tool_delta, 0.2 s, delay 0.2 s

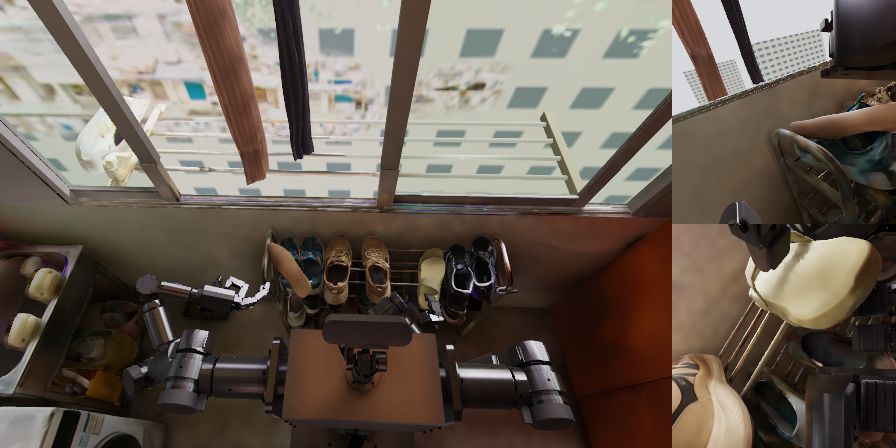R 318 1311 480, 17 25 95, 4 -97 25, 65, tips -59 -54 144, -76 -128 142, -53 -148 140, -5 -90 65. L -372 1170 520, 2 38 92, 100 -3 -1, 129, tips -62 47 147, -95 192 126, -73 219 119, -11 105 32. Camera 1354, -1 84 54, 100 2 0

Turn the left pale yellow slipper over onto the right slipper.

R504495480499497501503t500500500i500500500m500500500r500500499 L500500500500500500500m500500500
